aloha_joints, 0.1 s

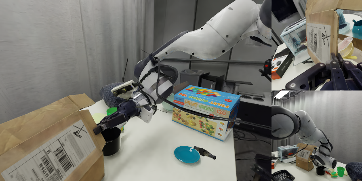R joints -25 45 24 -95 75 110 70, 696 180 179, 18 97 -14, 88 -22 -43, 5. Camera 372 448 452, 51 -80 -32, -84 -54 -1
[-0.438, 0.784, 0.422, -1.666, 1.303, 1.928, 1.229, 0.06]

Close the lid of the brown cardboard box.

[-0.446, 0.713, 0.401, -1.731, 1.307, 1.966, 1.261, 0.19]
